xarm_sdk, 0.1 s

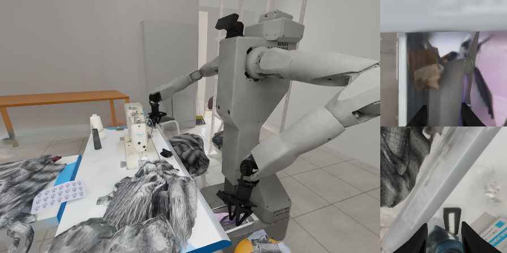R 461 -485 41, -1 0 -100, 83 56 -1, 35. L 334 486 -53, 37 19 -91, 5 -98 -18, 35. Camera 684 955 537, -32 -88 -34, -94 34 0
right.set_servo_cartesian([461.2, -485.1, 41.1, -179.7, -0.4, 124.1])
right.set_gripper_position(334)
left.set_servo_cartesian([333.8, 485.7, -52.7, -168.5, -21.9, -1.7])
left.set_gripper_position(332)

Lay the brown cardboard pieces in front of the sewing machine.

right.set_gripper_position(348)
left.set_servo_cartesian([345.0, 488.8, -51.0, -166.9, -23.4, -0.4])
left.set_gripper_position(333)
